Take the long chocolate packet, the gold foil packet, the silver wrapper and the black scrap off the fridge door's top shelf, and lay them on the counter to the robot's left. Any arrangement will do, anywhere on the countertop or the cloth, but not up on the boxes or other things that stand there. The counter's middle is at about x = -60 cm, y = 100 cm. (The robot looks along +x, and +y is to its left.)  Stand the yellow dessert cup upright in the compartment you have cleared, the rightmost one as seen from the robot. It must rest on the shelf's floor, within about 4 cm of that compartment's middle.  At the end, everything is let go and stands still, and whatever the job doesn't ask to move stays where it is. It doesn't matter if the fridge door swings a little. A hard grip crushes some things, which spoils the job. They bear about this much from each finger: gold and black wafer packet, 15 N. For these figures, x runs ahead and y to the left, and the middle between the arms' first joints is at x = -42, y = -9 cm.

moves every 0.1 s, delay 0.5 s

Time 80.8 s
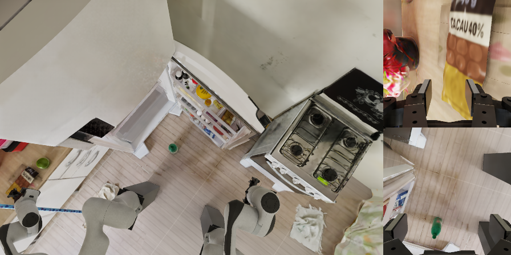C580 R570791218500600503465503406085e531709104 L242842211430562535555578472036e362767122

L518528490501504500495
L514519494502504501500
L512515495502504501500
L510512496502504502500
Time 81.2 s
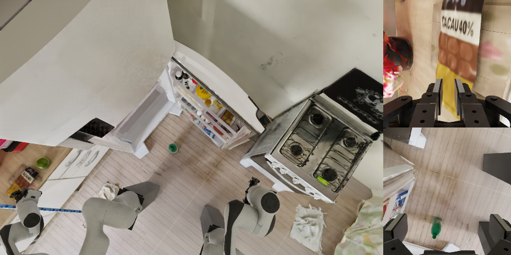C580 R570791218500600503465503406085e531709104 L245848209431564534557577471005e363769121

L509512496501504502499e506511496
L508511496501503502499
L508510496502503502499
L508510497502503501499
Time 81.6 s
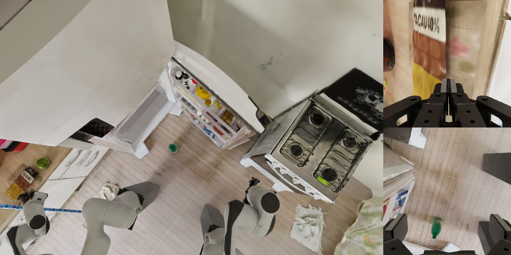C580 R570791218500600503465503406085e531709104 L249855206433565535558576469001e365772120

L508510497502503501499
L508510497501503501499
L506507497501503502499
L505504498501503502499
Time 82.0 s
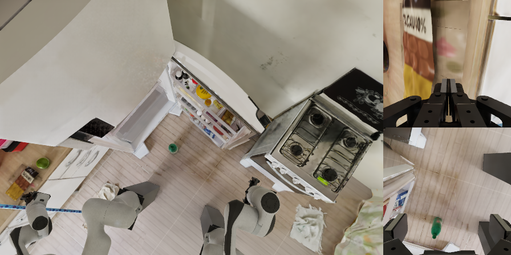C580 R570791218500600503465503406085e531709104 L250858205433566535558575468001e366774119

L504502498502503502499
L503502498502502502499
L503502498502502502499
L503502498502502502499
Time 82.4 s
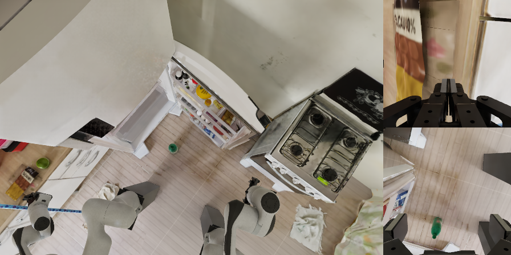C580 R570791218500600503465503406085e531709104 L252860204434566536558575468001e367776118

L502502498
L500502498
L498501499
L497500500
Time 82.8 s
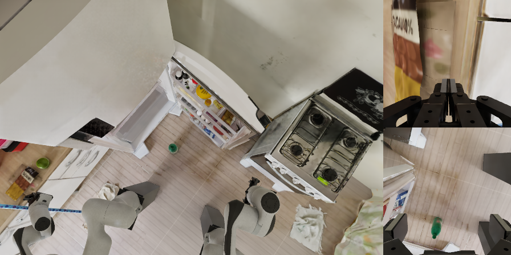C580 R570791218500600503465503406085e531709104 L252861204434566537557575467001e368776118

L497499501
L498499501
L498499502
L499499502
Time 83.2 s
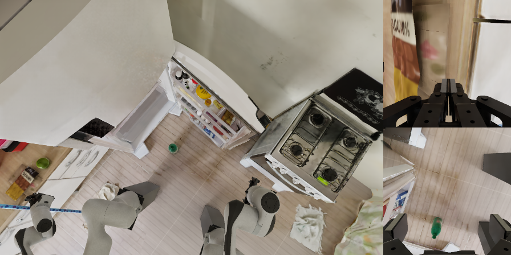C580 R570791218500600503465503406085e531709104 L254861203434564539556576467001e368777118

L499499502
L499499502
L498499501
hold
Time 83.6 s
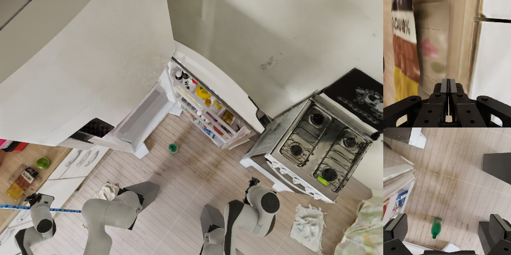C580 R570791218500600503465503406085e531709104 L253861203434564539556577468001e368777118

hold
hold
hold
hold
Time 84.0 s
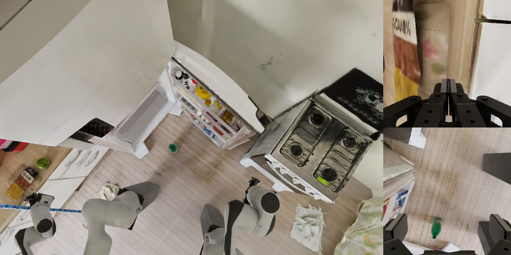C580 R570791218500600503465503406085e531709104 L253861204434564539556577468001e368777118

hold
L499504500
L498508502
L496512503
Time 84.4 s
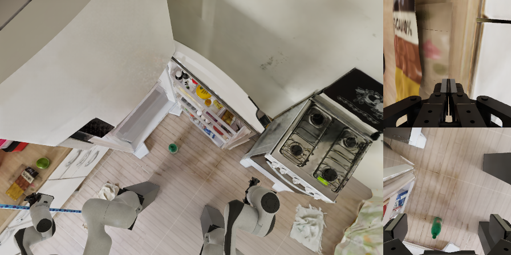C580 R570791218500600503465503406085e531709104 L252861204434564539556577468001e367777118

L495515505
L494514506
L493512507
L492510507
L492508507
L491508506
L491507506
L491507506
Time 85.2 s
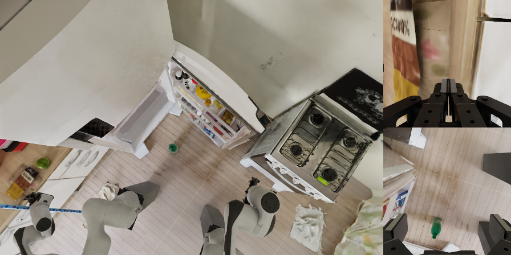C580 R570791218500600503465503406085e531709104 L251863205434564539555577467001e365778119

L491507507
L493506505e493506504
L495506504e495505503
L497506502
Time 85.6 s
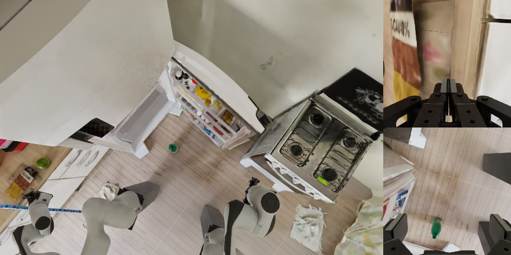C580 R570791218500600503465503406085e531709104 L249863207434564539555577467001e363779120

L499506501
L504501497
L508496494
L509486493
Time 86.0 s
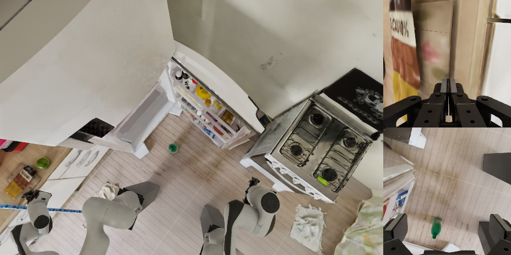C580 R570791218500600503465503406085e531709104 L247863208434564539555577467001e361779121

L511476492500498500499
L510456495501495501499e524477490
L509441497501493502499
L510454497500494501499
L512473496498496499499
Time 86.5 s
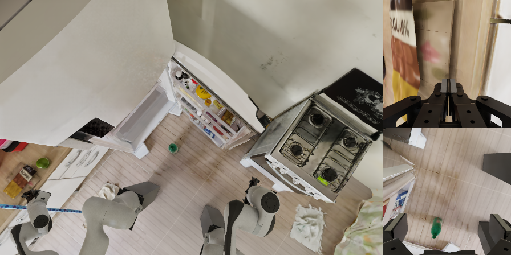C580 R570791218500600503465503406085e531709104 L246863208434564539555577468001e361778121

L513493496498497497499
L512502496498498496499
L510504496498498497499
L509503496499498497499
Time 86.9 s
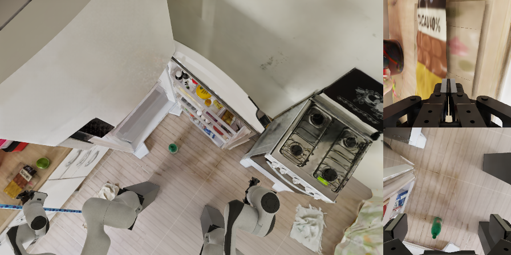C580 R570791218500600503465503406085e531709104 L245849208429559538552581472001e364775120

L508502496499499498499
L506500497
L503499497
hold
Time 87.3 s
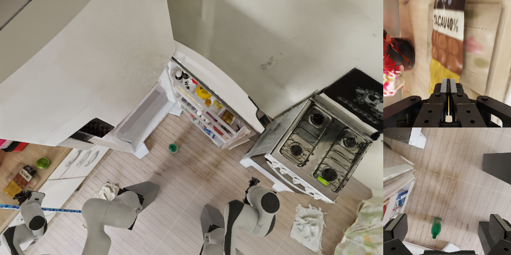C580 R570791218500600503465503406085e531709104 L246846208429560537553580473001e366771119

hold
L498499501
L498499502
hold
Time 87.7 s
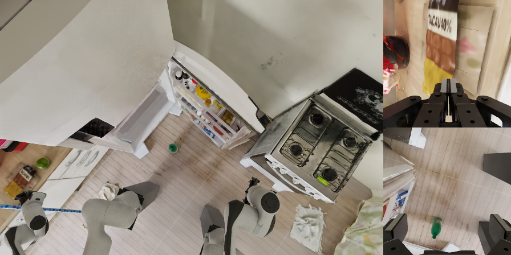C580 R570791218500600503465503406085e531709104 L249847207430562536556579473001e368771119

hold
hold
hold
hold
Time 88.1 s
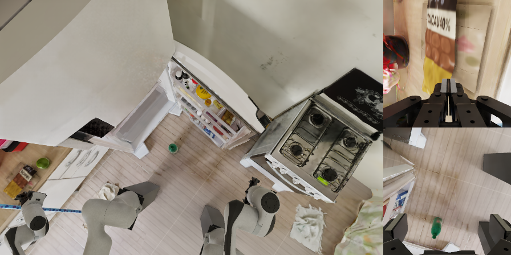C580 R570791218500600503465503406085e531709104 L249847207430562535555579472001e368770118

hold
L509493509493499501499
L518485516487499503499
L528476522481500504499
L535471523478501505499
L539470517477501504499
L541471513476501503499
L542473509477501500499
L542474508477502499499e516427529
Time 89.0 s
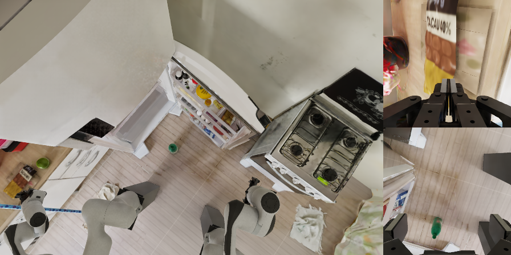C580 R570791218500600503465503406085e531709104 L251844211429564530555577466001e368767119

L542475506478504498499e521430531
L542476505478506497499
L542477503479508496499
L542478502480509496499
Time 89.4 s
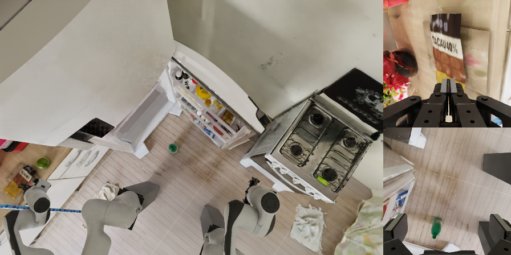C580 R570791218500600503465503406085e531709104 L260834220428567518551569449001e369753123

L542478502481511495499
L542478502483512495499
L541478501484514494499
L541478501486515493499
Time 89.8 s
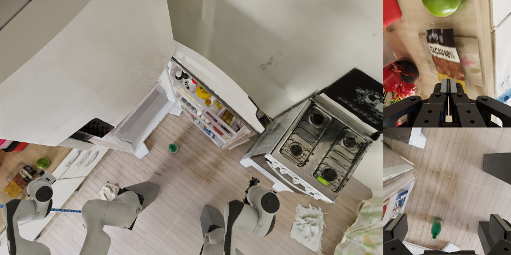C580 R570791218500600503465503406085e531709104 L272826226431572509549556433001e374737130

L541477500488516493499
L542476500489518493499
L543474500491520492499
L544473500493521492499
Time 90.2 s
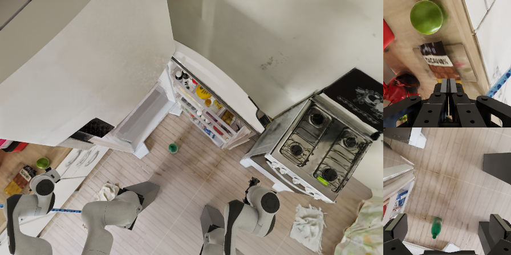C580 R570791218500600503465503406085e531709104 L285818229437577504542539418001e383727136

L544472499495522491499
L544472498496523492499
L545472497496524492499
L545472497497525492499
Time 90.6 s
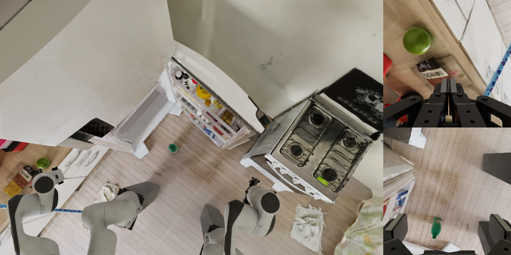C580 R570791218500600503465503406085e531709104 L297813230446584503530522407001e393726135

L545473498497525492499
L545474498498524492499
L545475499498524493499
L546476501498524494499
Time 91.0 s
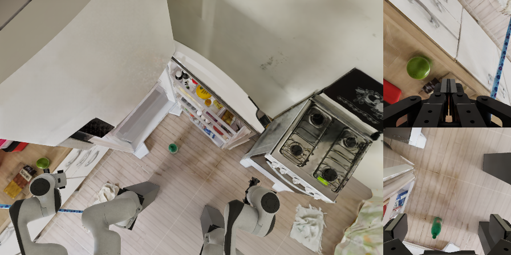C580 R570791218500600503465503406085e531709104 L310806230457590506509511401001e401733128

L546478504499524495499
L546479507499523496499
L546481509499522496499
L545481509499522497499e488524491
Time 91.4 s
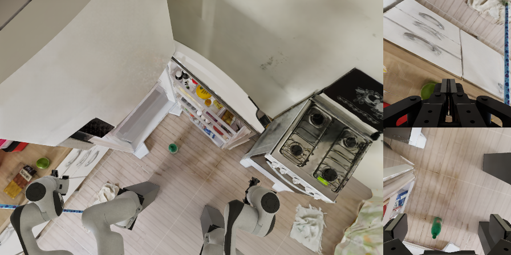C580 R570791218500600503465503406085e531709104 L324800229469595509485505401001e404744120

L545483510500521498499e489519493
L544484510500520498499
L544485510500518499499
L544486512500518500499
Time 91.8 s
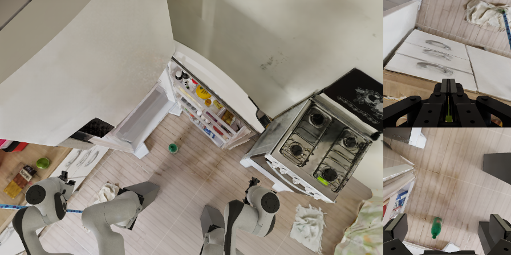C580 R570791218500600503465503406085e531709104 L339796230479597511462502408001e404753117

L544487513500518500499
L544488514501517500499e477506499
L544489515501516500499e478503501
L543490515501515501499
